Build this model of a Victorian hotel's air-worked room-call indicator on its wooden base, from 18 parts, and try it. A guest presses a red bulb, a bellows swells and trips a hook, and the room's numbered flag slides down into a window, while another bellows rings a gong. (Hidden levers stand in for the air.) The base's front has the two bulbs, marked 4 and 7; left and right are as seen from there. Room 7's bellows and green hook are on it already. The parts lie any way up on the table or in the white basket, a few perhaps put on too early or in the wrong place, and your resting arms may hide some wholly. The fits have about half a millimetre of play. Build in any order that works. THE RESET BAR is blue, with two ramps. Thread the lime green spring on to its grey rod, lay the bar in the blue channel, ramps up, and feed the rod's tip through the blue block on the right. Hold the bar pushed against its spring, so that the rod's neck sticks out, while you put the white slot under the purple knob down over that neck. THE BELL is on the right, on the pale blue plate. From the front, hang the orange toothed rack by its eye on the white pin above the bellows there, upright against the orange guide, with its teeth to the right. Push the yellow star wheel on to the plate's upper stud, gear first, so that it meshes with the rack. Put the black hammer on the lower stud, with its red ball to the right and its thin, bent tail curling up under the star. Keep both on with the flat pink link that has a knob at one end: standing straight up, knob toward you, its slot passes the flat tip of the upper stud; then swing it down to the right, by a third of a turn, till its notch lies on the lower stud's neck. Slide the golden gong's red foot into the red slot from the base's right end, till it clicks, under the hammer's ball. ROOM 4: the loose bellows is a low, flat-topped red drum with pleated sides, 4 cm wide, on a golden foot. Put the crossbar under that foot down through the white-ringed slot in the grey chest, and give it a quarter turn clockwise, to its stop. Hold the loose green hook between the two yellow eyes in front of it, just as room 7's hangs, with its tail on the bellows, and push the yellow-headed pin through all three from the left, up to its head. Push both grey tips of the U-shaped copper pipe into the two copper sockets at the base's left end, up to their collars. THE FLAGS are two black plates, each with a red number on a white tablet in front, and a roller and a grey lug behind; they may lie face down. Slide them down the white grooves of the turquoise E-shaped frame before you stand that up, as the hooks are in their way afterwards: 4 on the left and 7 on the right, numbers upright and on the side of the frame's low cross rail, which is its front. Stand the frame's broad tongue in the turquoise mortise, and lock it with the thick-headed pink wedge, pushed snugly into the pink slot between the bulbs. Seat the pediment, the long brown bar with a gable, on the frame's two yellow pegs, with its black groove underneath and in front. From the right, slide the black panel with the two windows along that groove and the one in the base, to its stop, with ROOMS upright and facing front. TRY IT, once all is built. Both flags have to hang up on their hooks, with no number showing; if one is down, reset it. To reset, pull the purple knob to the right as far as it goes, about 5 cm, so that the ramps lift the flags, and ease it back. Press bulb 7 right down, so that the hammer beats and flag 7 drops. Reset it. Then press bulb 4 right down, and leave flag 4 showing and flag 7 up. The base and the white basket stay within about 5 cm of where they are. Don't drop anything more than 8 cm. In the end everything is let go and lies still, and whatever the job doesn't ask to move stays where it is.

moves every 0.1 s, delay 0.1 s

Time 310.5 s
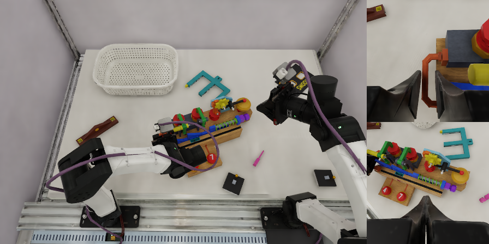C559 R553668367438545564576513564000 L477717363465537586593504536023

R516530519469523513500 L496498497
R517531520466526515500 L495497495498500502500
R519531520465529516514 L494494492
R520530520465531516508 L494492490
